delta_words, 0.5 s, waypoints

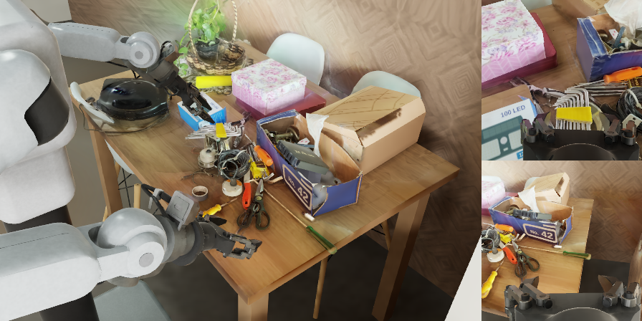R 4 693 679, 51 57 64, 77 2 -63, 89. L -89 790 1265, 65 76 10, 16 0 -99, 78. Camera 902, 0 61 80, 100 0 0

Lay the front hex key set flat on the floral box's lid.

L right 24 down 60 away 3 tipnear 2 tipleft 5 open 1
